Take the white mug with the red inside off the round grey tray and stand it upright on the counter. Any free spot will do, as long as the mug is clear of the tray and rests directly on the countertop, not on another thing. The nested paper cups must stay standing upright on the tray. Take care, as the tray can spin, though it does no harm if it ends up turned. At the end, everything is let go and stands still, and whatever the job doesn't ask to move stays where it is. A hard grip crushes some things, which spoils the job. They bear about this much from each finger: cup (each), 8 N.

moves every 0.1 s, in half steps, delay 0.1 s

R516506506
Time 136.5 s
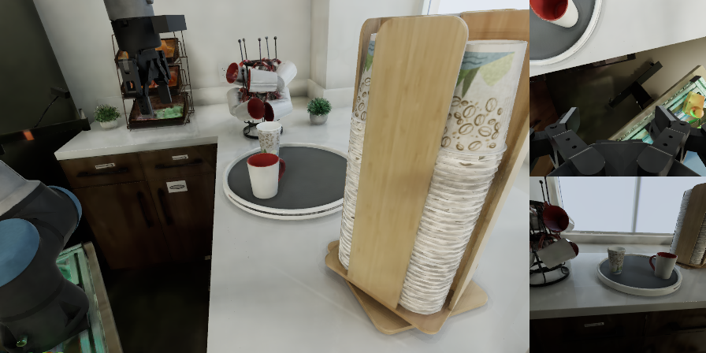C529 R444536392502600501493501400085

R557524524
R613554549504500500500
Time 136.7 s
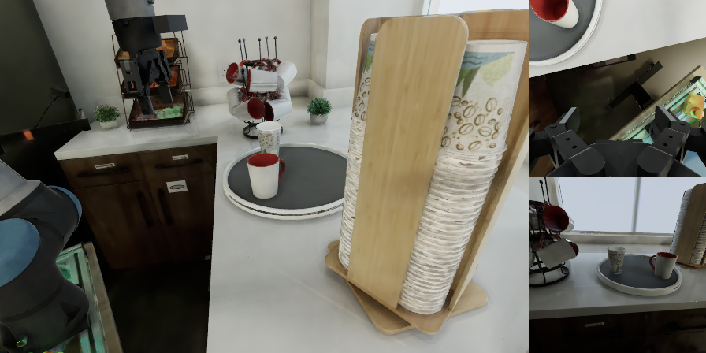C529 R446537393502600501493501400085

R656588573506500502500
R675620589508500502500
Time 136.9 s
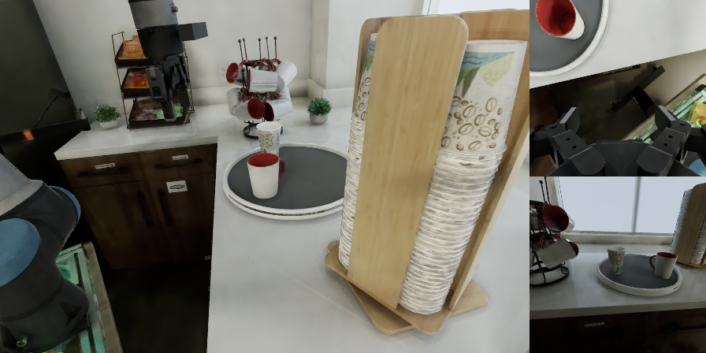C529 R457542397502600502493502400085

R671642595506500502500
R649648590506500502500
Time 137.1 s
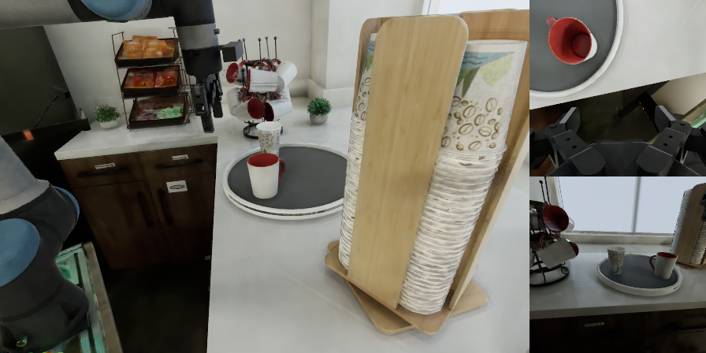C529 R473553406502600504493504400085

R614630575
R571592550
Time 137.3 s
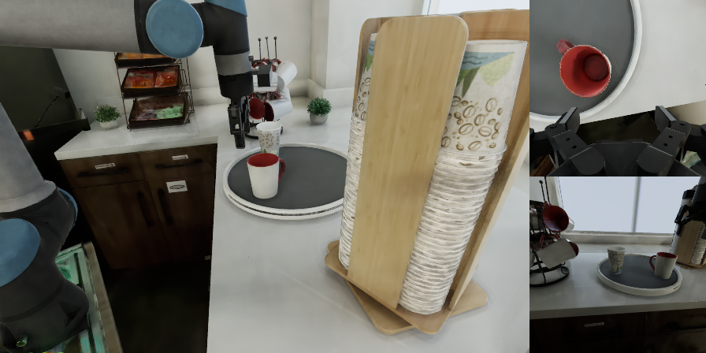C529 R486566414501600506493506400085

R529544523
R506514506
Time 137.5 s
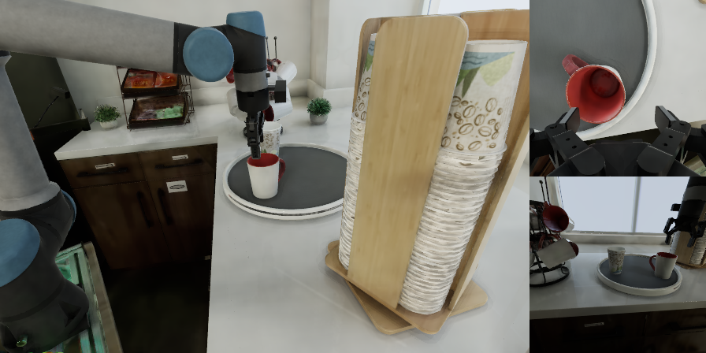C529 R492574418501600506493506400085

hold
hold
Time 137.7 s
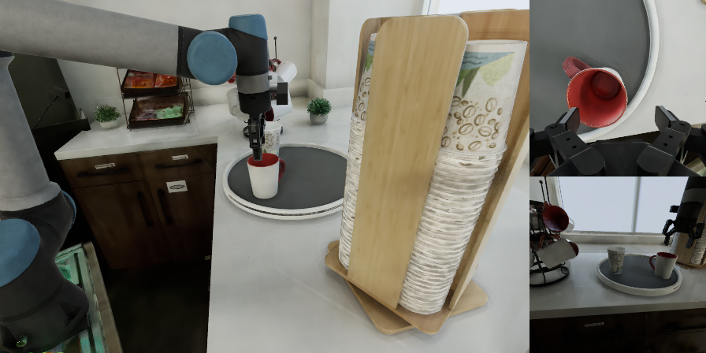C529 R492574418501600506493506400085

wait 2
R502536496
R506602490
R506628486
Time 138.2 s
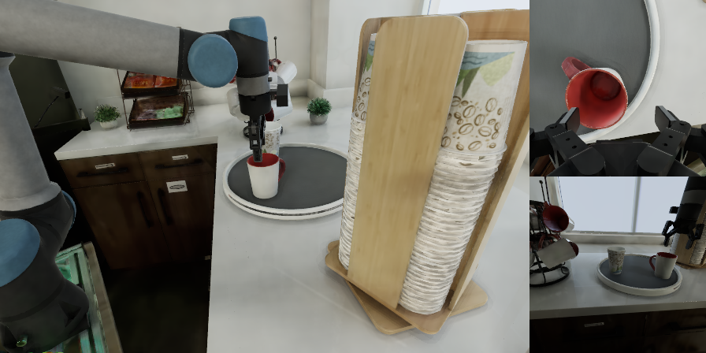C529 R493581418501600506493506400085

R502586490
R500526494
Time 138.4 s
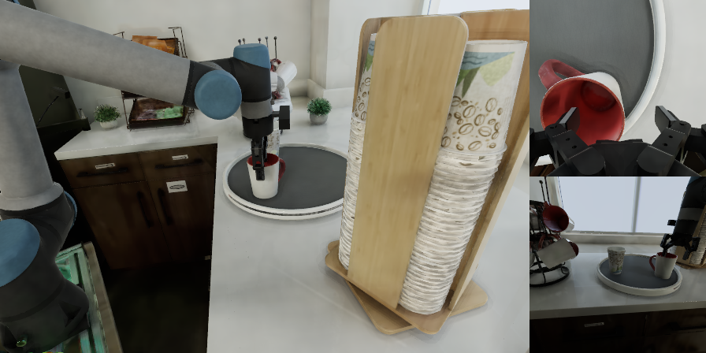C529 R493590417501600506493506400085

hold
hold
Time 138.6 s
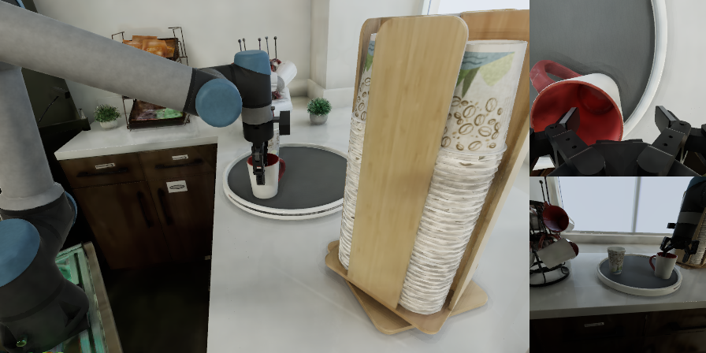C529 R493591417501600506493506400085

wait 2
R500500498502500500460
R500500500502500500460
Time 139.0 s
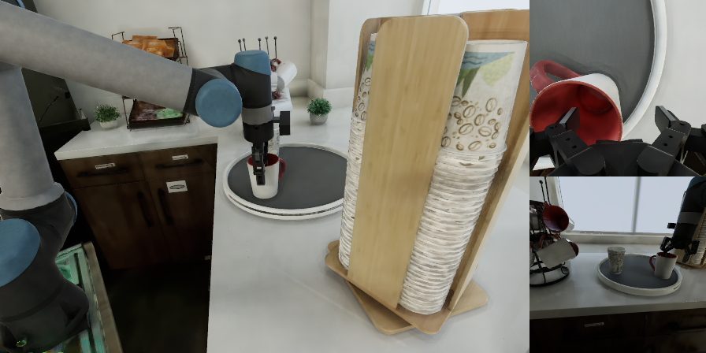C529 R493591416501600506493506400084

R500500500500500500460
R500498500500500500460
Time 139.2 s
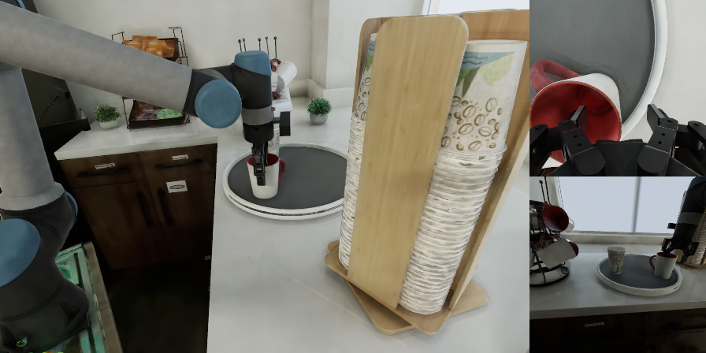C529 R493591416501600507493507400053

R500498500500500500460
R500500500500500500460
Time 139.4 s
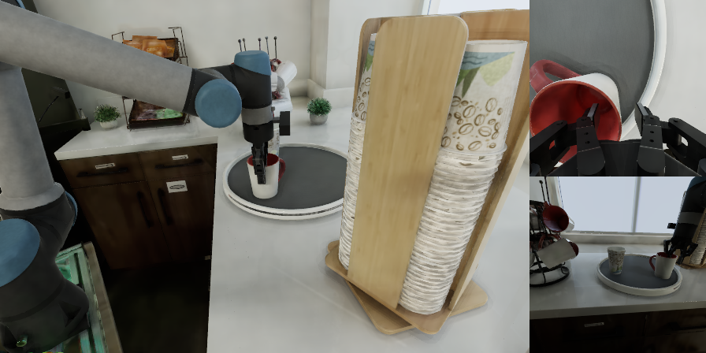C529 R493591416501600507493507400034

R500500500500500500473
R500500500500500500487
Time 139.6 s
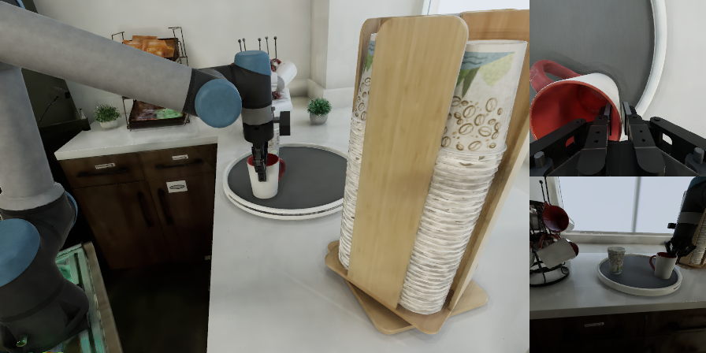C529 R493591416501600507493507400005

R500500502500500500495
R500500500500500500495
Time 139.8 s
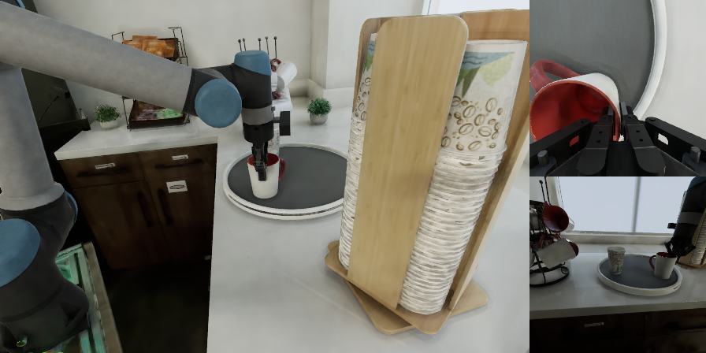C529 R493591416501600507493507400005

R500500500500500500495
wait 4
R500472500
R500444500
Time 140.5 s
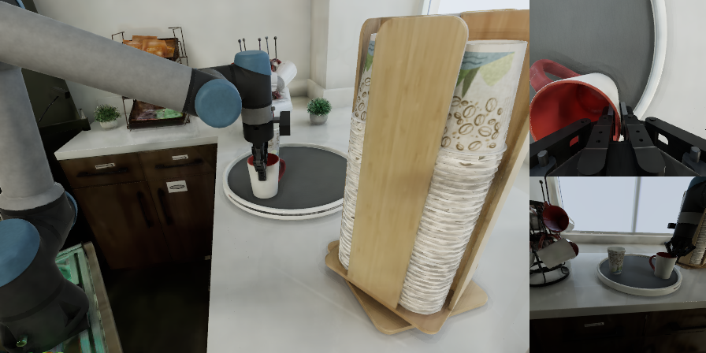C529 R493591416500600507493507400005

R498412484
R499404468
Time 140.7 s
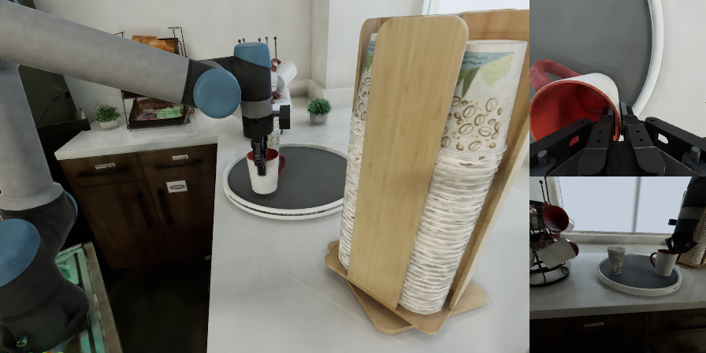C529 R493586416500600507493507400005

R498410444
R496422432
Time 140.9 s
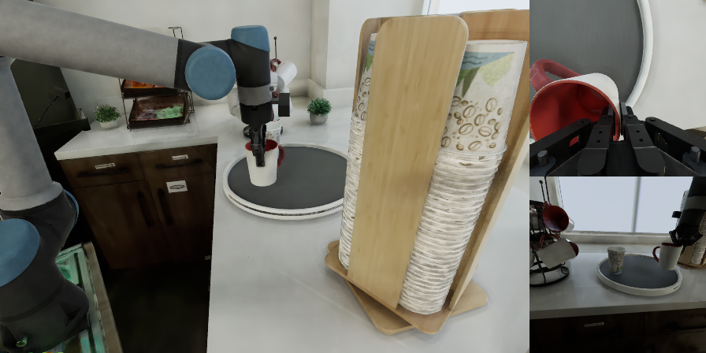C529 R493577413500600507493507400005

R495454450
R499476478
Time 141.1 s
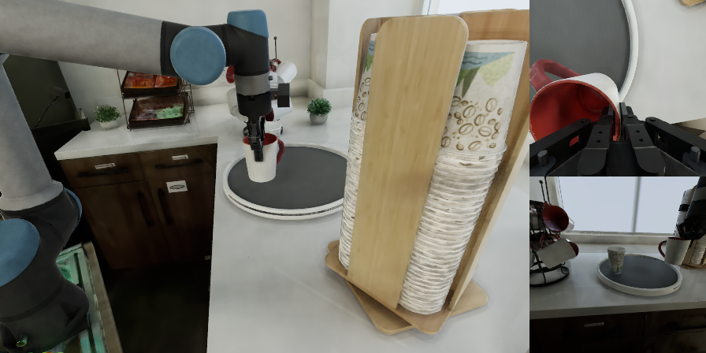C529 R492570405500600507493507400005

R502494500
R502496500
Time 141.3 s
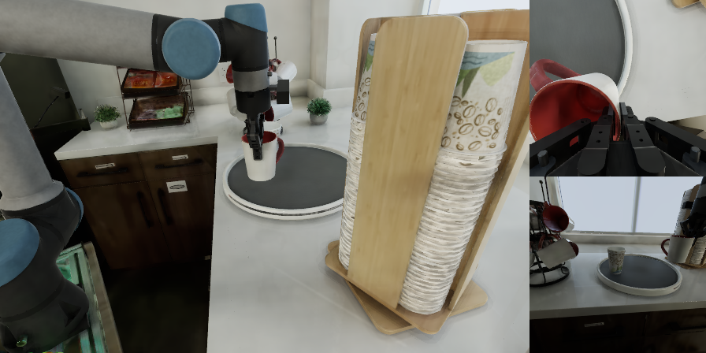C529 R492570405500600507493507400005

R502496500
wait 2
R505514472
R511554400
R507602314
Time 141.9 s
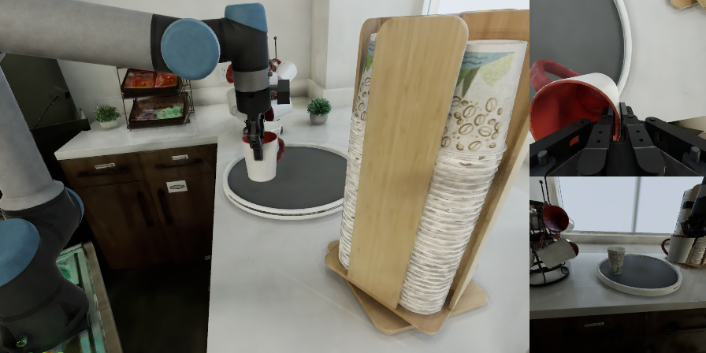C529 R493571402501600507493507400005

R487632266
R462626283
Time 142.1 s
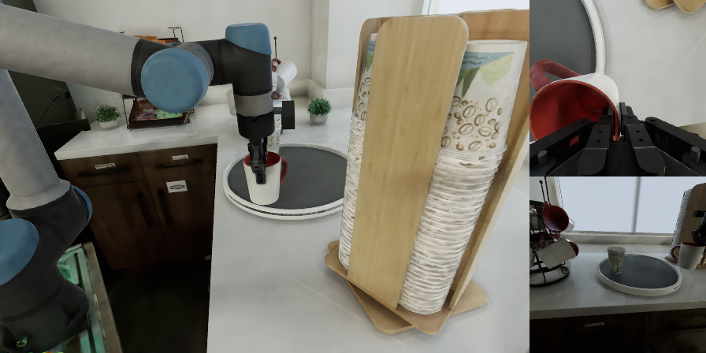C529 R493581384501600507493507400005

R458590351
R476544431
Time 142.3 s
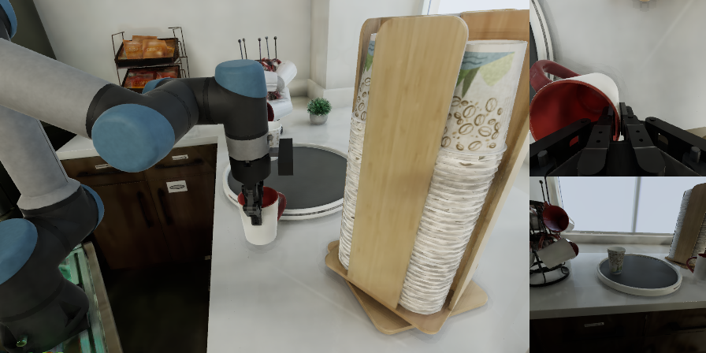C529 R490592365501600507493507400005

R493512482
hold
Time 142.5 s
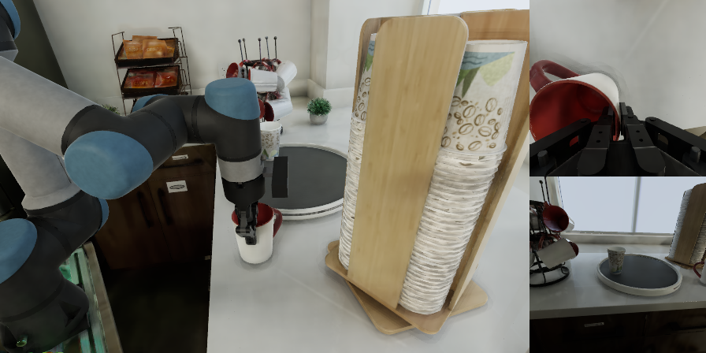C529 R488596360501600507493507400005

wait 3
R498504500
R498506500
R500506500
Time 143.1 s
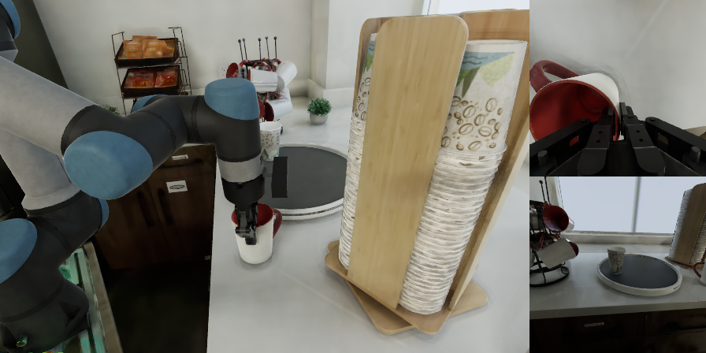C529 R488596360501600507493507400005

R500506500
R500508500
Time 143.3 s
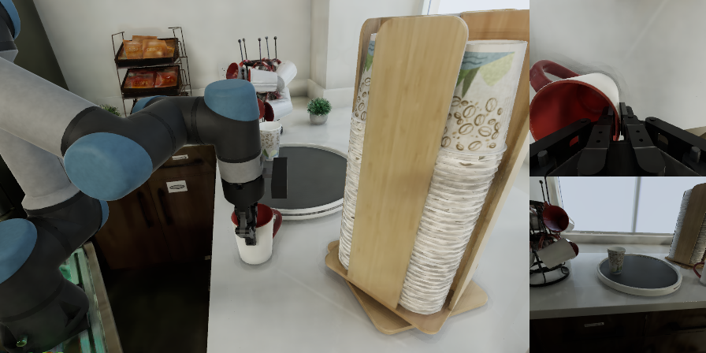C529 R488596360501600507493507400005

R500508500
R500508500
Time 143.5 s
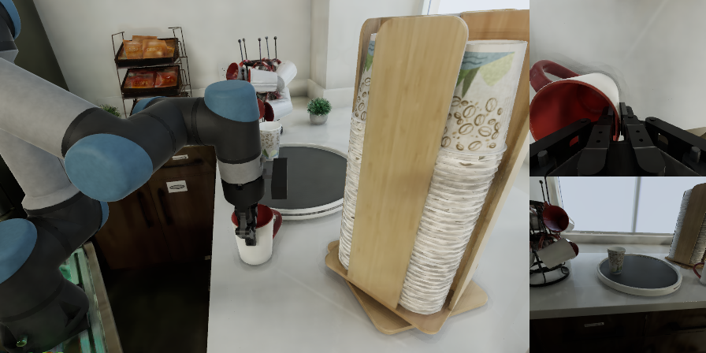C529 R488596360501600507493507400005

R500506500
R500506500
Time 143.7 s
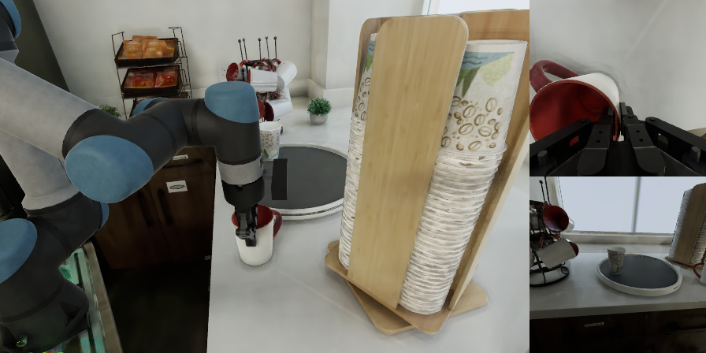C529 R488597360501600507493507400005

R500504500
R500504500
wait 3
R498502500500500500540
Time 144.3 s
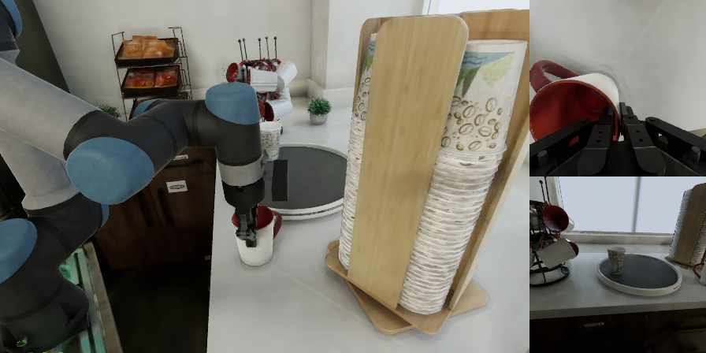C529 R488597360501600507493507400005

R498500500500500500540
R500500500500500500540
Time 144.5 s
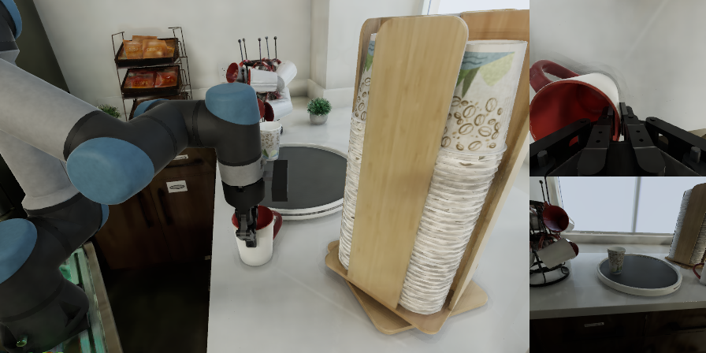C529 R488597360501600507493507400012

R500496500500500500540
R500484500500500500540
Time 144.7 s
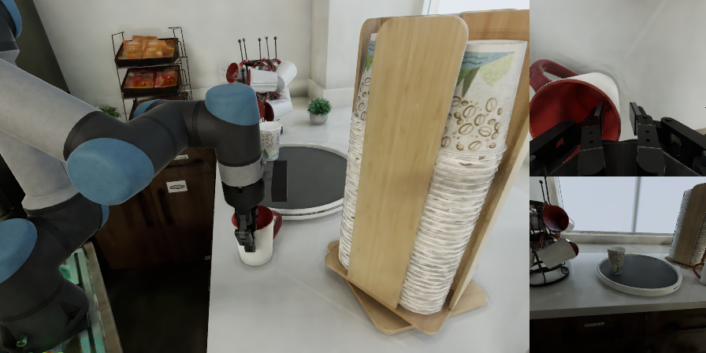C529 R488598360500600507493507400035

R500470498500500500540
R502430494500500500533
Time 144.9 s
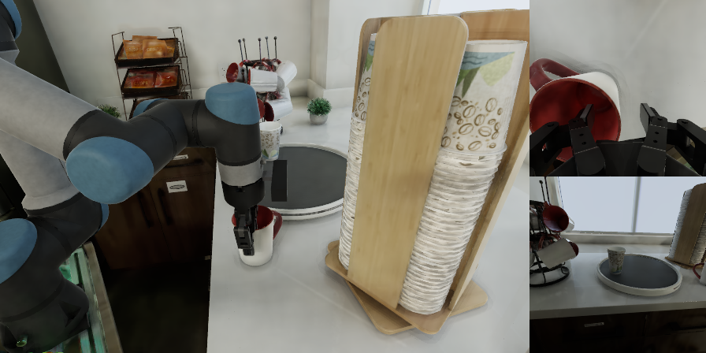C529 R488597360500600507493507400058

R502400492500500500521
R502386492500500498509
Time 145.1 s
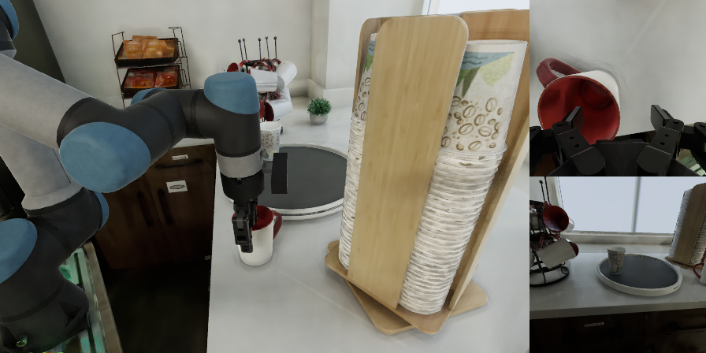C529 R488591359500600507493507400080

R500398492
R500438496
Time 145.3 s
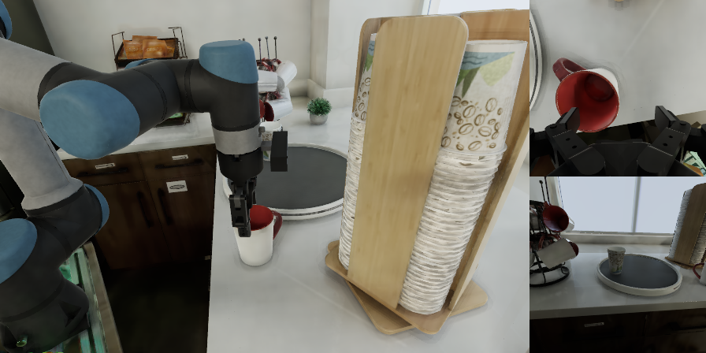C529 R488581359500600507493507400085

R500470498
R500496500
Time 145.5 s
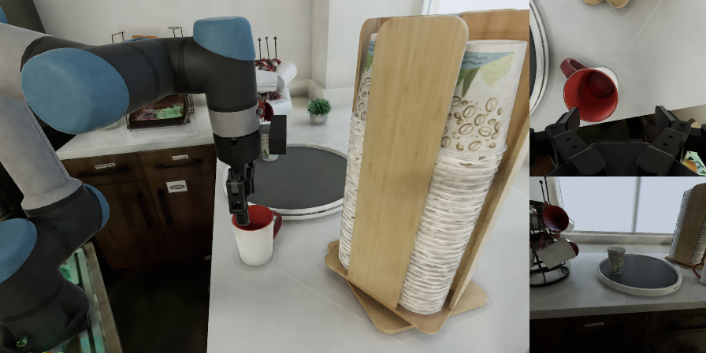C529 R488576358500600507493507400085

R500496498
R500496500
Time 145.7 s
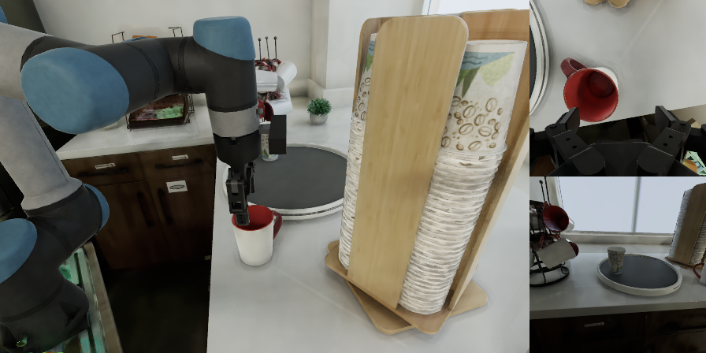C529 R488575358500600507493507400085

hold
hold
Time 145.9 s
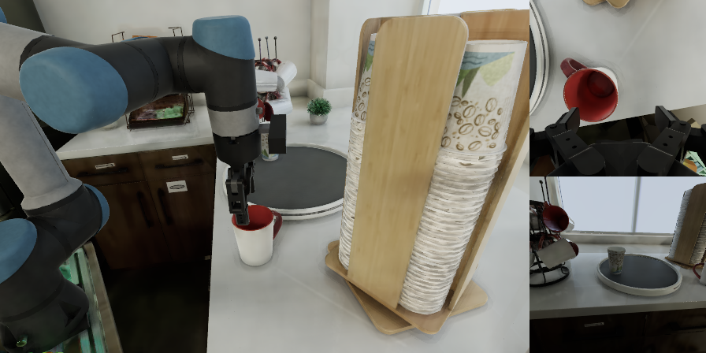C529 R488575358501600507493507400085

hold
hold
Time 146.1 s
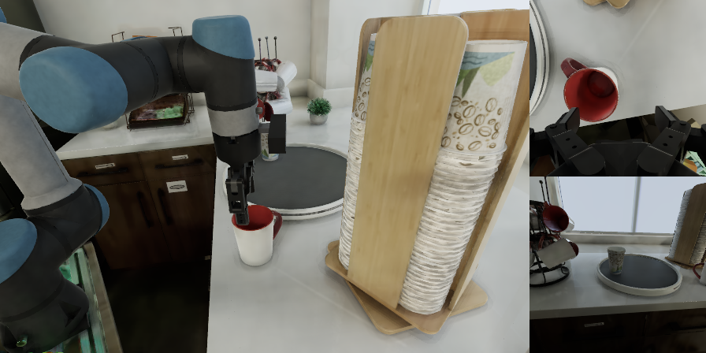C529 R488575358501600507493507400085

hold
hold
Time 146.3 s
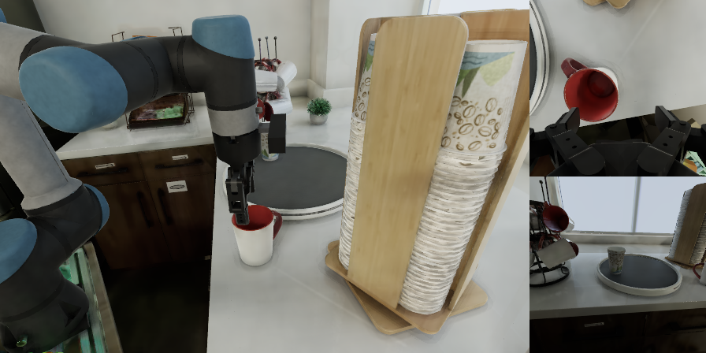C529 R488575358501600507493507400085

hold
hold
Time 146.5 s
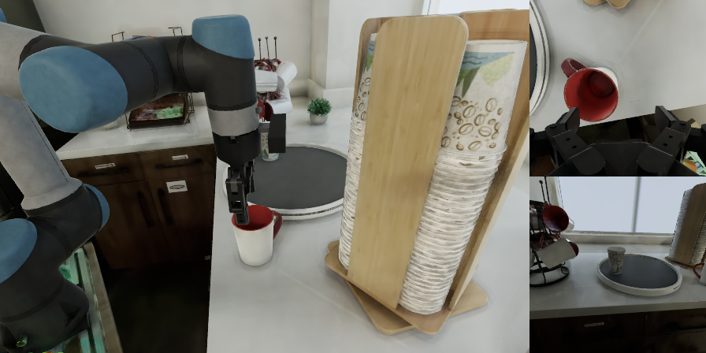C529 R488575358501600507493507400085

hold
hold
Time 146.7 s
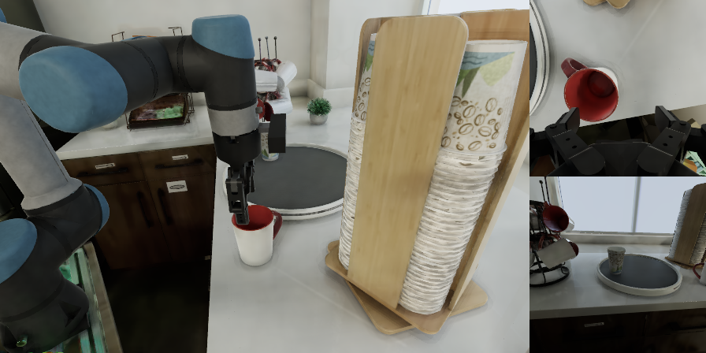C529 R488575358501600507493507400085

done
